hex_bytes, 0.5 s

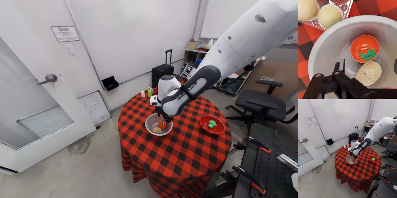R 70 553 438, -3 100 2, 58 4 -81, 77. Camera 643, -3 63 78, 100 5 0

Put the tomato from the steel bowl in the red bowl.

80A8129937B381485E20A
